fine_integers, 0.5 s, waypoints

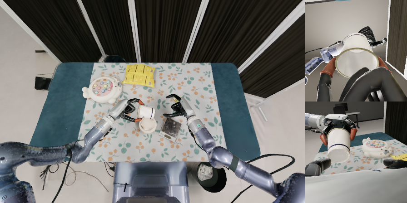R 454 -83 225, 16 98 -14, 98 -18 -10, 90, tips -14 70 141, -21 148 144, -27 74 91, -40 77 73, -56 76 66. L 424 45 224, -8 -100 -2, 99 -9 8, 67, tips 26 71 140, 44 133 155, 35 73 86, 44 77 67, 58 79 57. Camera 218 -13 847, 39 0 -92, 1 -100 0
45433,-8345,22451,-14850,-11305,-11792,8965,-1426,6973,14116,-2112,14845,14383,-2663,7359,9086,-3984,7710,7332,-5623,7644,6644,42440,4471,22415,13230,11224,-12011,6672,2629,7095,13995,4420,13293,15470,3494,7303,8558,4378,7724,6683,5807,7857,5685

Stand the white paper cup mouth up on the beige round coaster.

51246,-17876,17333,-19896,-12148,-9675,9584,-1426,6976,14115,-2114,14829,14386,-2663,7359,9086,-3984,7710,7332,-5623,7644,6644,40365,2290,19982,19253,12852,-9188,6486,2630,7090,13998,4420,13297,15470,3494,7303,8558,4377,7724,6683,5807,7857,5685
